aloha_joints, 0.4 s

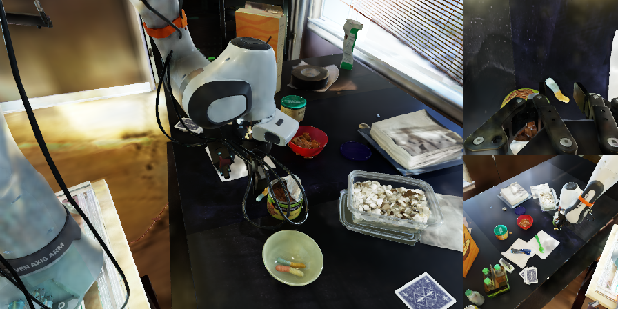R joints 7 13 -10 -151 3 166 14, 435 -25 54, 3 -1 -100, 32 95 0, 39. Camera 148 -411 553, 39 66 -64, 85 -53 -3
[0.122, 0.229, -0.167, -2.637, 0.058, 2.893, 0.247, 0.45]

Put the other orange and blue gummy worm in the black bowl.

[0.097, 0.328, -0.133, -2.613, 0.090, 2.974, 0.226, 0.45]
